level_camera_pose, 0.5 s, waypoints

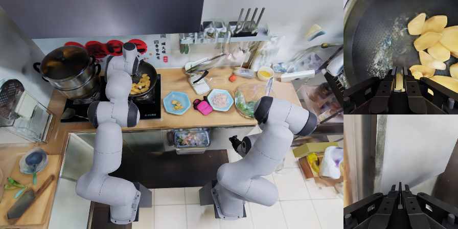R 417 1262 451, -19 71 68, 19 70 -68, 2. L -309 1033 878, -16 97 18, 65 24 -72, 10. Camera 1531, -2 88 47, 100 2 0
R604815363481571568519570432002 L423758470484597518565524428010

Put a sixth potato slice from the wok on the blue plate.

R604815363480571568519570432000 L465746454493599508567510426000
